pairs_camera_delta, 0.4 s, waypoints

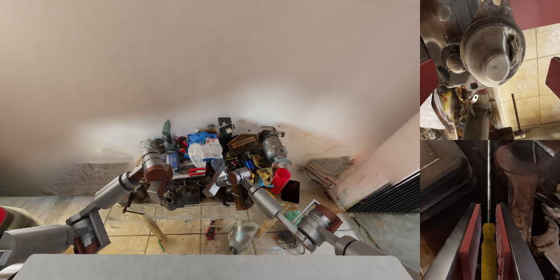R -25 297 920, -47 39 79, 55 -58 61, 10. L -224 278 745, 0 73 68, -20 67 -71, 83. Base. Camera 881, -1 -73 -68

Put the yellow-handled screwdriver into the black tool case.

R: position x=-4 y=+3 z=+5 | L: position x=+0 y=+0 z=+0 grip=+1 | base forward=+0 left=+0 turn_left=+0.0
